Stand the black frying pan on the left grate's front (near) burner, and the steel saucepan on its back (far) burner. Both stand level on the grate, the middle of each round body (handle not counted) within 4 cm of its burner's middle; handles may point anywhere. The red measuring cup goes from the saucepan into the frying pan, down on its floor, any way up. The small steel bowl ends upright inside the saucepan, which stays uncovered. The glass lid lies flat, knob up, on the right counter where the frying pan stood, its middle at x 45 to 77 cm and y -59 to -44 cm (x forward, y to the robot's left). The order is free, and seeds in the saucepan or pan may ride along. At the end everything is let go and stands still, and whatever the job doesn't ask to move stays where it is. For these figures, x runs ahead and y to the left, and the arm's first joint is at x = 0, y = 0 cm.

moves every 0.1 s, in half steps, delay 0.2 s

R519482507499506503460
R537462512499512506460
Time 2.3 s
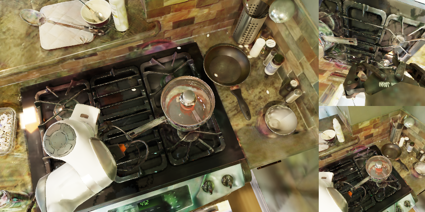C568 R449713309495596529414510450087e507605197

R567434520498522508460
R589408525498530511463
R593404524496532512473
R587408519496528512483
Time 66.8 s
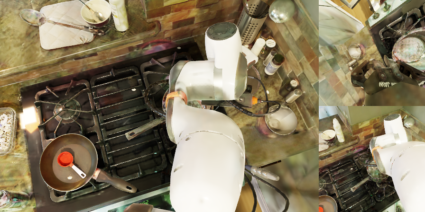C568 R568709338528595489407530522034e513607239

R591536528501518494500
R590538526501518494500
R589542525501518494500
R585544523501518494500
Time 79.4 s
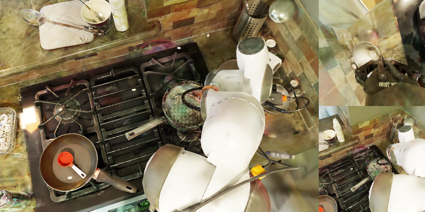C568 R596731349536593496407536509003e522618258

R501502504
R502502503
R502502503
R502502503
R502502503
R502502503
R502502503
R502502503
R502502503
R502502503
R502502503
R485480503501500502497
R468456500502500503497
R439422495502500506497
R415390487501500509497
R395380479501500512497
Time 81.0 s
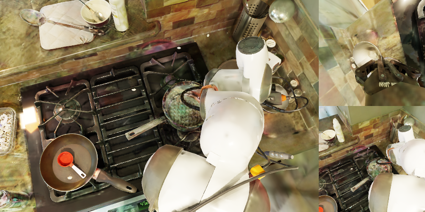C568 R592727350534594497407534509003e520616255

R387382472499500513497
R391402467499500513497
R399424464498500511497
R405440465499500510497
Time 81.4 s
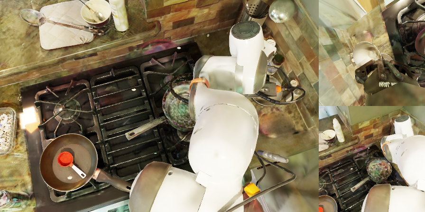C568 R579712351530595498405530509003e516611249

R407450466498500508497
R406456467498502508497
R403460466500504507497
R401464467500506507497
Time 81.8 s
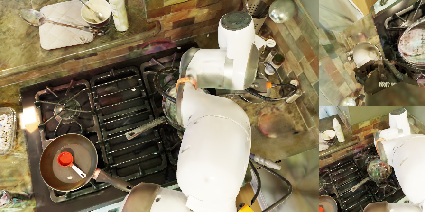C568 R566704349525597498403525507003e513608241

R398468467500506507497
R398474467499506506497
R398478467499506506497
R400484466499506506497
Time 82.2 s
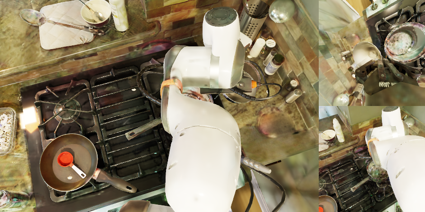C568 R550700347520598499402520507003e510606236

R400486466499506506497
R403488466501506504497
R403488466501506504497
R403492466501506504497
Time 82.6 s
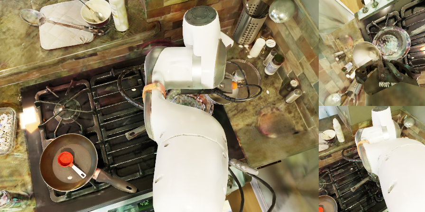C568 R535699346516599499401516506003e508605232

R403494466499506506497
R416516467499506506497
R426536468499506503497
R452562472500508500497
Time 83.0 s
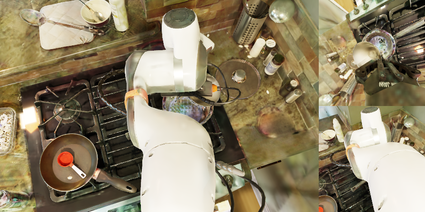C568 R522700344512599499401512506003e506604230

R472578480502508499497
R488584486502506499497
R497580492502506499497
R499566496501506497497
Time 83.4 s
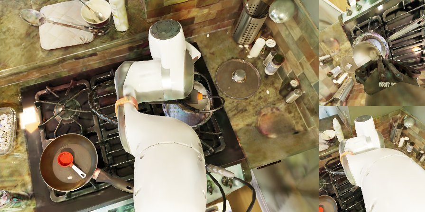C568 R516710341511599498401511507003e506604230

R501552497502506496497
R502540499502506496497
R503532501502506496497
R504522499502504496497
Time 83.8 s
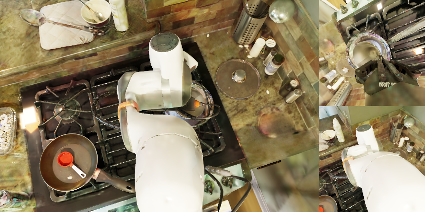C568 R516719341510599498401511507003e506605234

R504518499502504496497
R506518498502504496497
R506518498502504496497
R506520498502504496497
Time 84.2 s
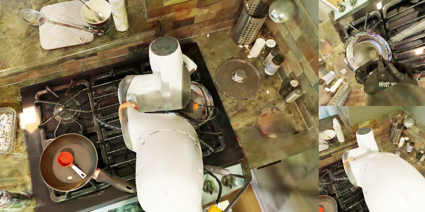C568 R515723341510599498401510507003e506605235

R506520498502504496497
R506516498502506496497
R508510497501506494497
R509504499501506494497
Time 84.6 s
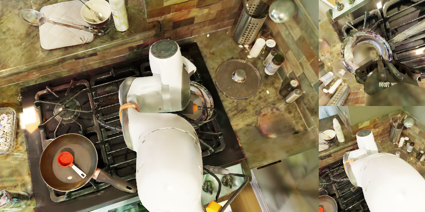C568 R515725341510599498401510507003e506606236

R509502499501504494497
R509500499501504494497
R509500499502504496497
R509500499
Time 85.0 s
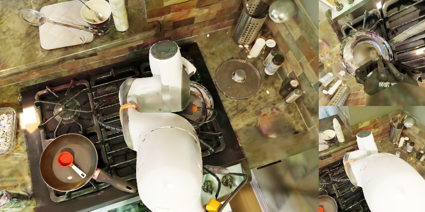C568 R515726341510599498401510508003e506606237

R507500500
R506500498
hold
hold
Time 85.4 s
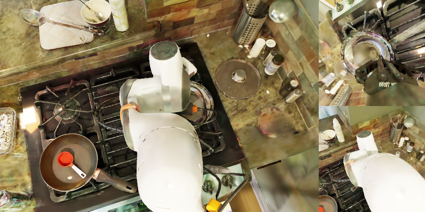C568 R516726341511599498401511510003e506606237

hold
hold
hold
hold
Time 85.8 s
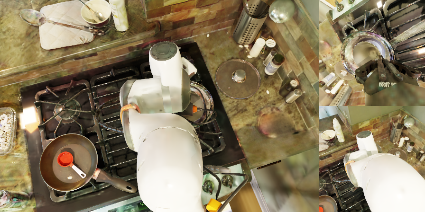C568 R516726341512599499401512509003e506606237

R499498498500500500517
R499498498500500500517
R499498498500500500515
R499498498500500500505
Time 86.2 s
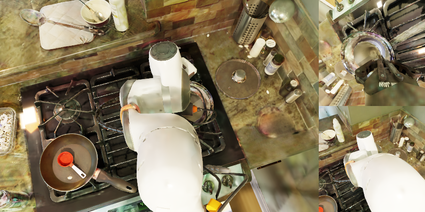C568 R516726341512599499401512509015e506606237

hold
hold
hold
hold
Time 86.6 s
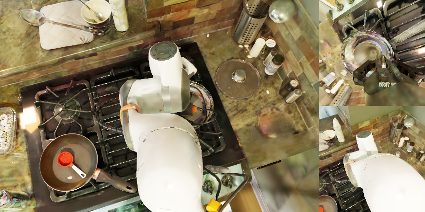C568 R516726341512599499401512509020e506606236

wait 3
R499474498
R500446500
R490426499498500494518
R479414502498500489518
R454436507496500476514
R433464508494500466505
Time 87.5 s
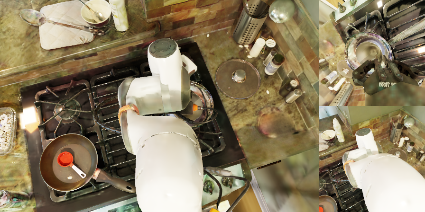C568 R515717341515599500402515510036e505605233

R432504510493500464500
R441530513492500467500
R474554515493502478500
R501566516492502488500
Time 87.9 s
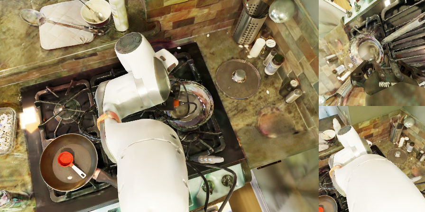C568 R506714340531595500405531509038e503605232

R518570517494502494500
R524570518
R518552519
R512536514
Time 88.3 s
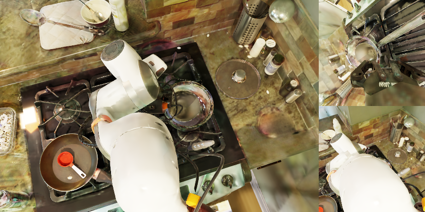C568 R507722340536593497407536509038e502606237

R506520513499500503462
R501512512499500503462
R501510512501500502466
R501510512499500503476
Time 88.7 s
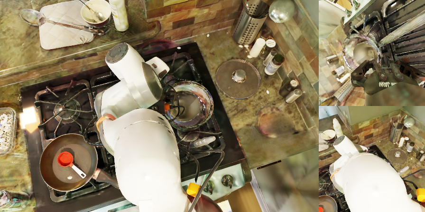C568 R508726340536593497407536509024e502607240

R498510508499500503486
R497512507498500501488
R494512506498500501488
R494512506498500501488
